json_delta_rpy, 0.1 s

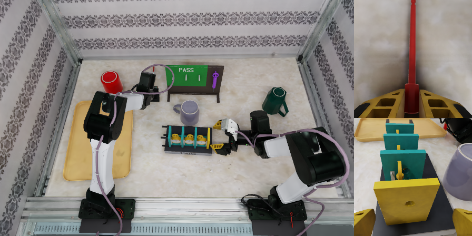R 257 -96 82, 21 92 -33, 98 -20 6, 75. L 522 179 15, 69 -2 -72, -2 -100 1, 12. Camera -185 17 963, 51 3 -86, 1 -100 -3

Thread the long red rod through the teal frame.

{"right": {"position": {"x": -0.3, "y": -0.3, "z": -0.3}, "rotation": {"roll": -0.1, "pitch": 0.2, "yaw": 0.0}}, "left": {"grip": 0.00}}
